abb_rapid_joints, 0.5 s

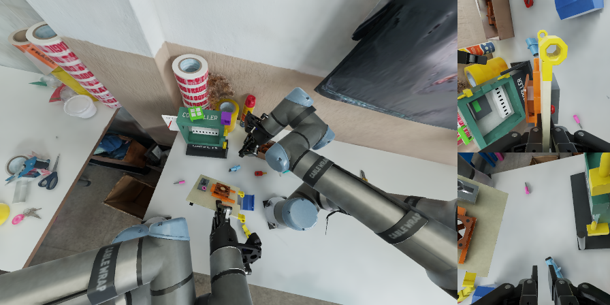R joints -61 -69 -133 -63 124 -42, 280 -129 198, -21 52 -83, 91 -20 -36, 16. L joints -176 -66 -133 -68 136 29, 81 1 245, 72 1 -69, -64 41 -66, 8. Camera 69 6 762, 37 -13 -92, -15 -99 7
T_ROB_R: MoveAbsJ [-60.8,-69.4,-133.2,-62.9,123.8,-42.4], vmax, fine, tool0;
T_ROB_R: g_MoveTo 16.3;
T_ROB_L: MoveAbsJ [-176.2,-65.7,-133.1,-67.6,136.0,29.0], vmax, fine, tool0;
T_ROB_L: g_MoveTo 7.5;

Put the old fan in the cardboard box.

T_ROB_R: MoveAbsJ [-53.1,-67.5,-131.2,-70.2,128.7,-35.6], vmax, fine, tool0;
T_ROB_R: g_MoveTo 17.0;
T_ROB_L: g_MoveTo 0.0;
